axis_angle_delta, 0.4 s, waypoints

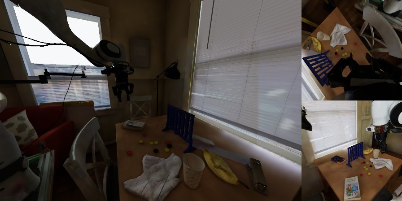R 454 -23 327, -12 -28 -95, -51 84 -19, 56. Camera 196 -511 453, 69 69 -24, 71 -71 0

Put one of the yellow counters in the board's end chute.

position: 4.8 -4.4 -8.9; rotation: -0.38 0.26 0.89 30.9; gripper: 5.6
